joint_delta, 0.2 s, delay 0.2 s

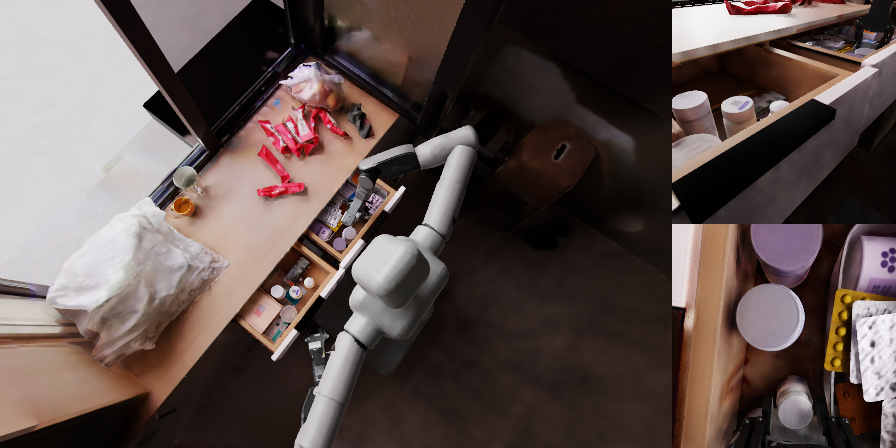R joints 107 75 -127 -127 27 34 54, 271 -195 110, -3 26 -97, 99 12 0, 39. L joints -55 108 146 -121 -20 -43 14, 133 241 75, 65 -59 -47, -67 -74 0, 0. Camera 62 206 1534, 17 -22 -96, -79 -61 0

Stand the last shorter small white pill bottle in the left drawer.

R497498498501500499497480
